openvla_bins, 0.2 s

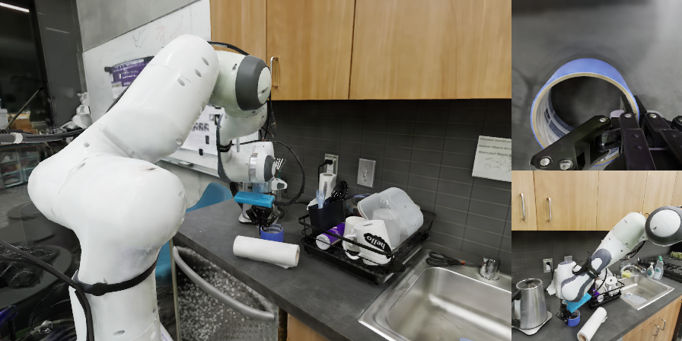R 25 230 1079, 1 97 24, -89 -10 45, 6. Camera 507, -1 -97 -24

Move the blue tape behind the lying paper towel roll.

135 110 123 128 128 128 1
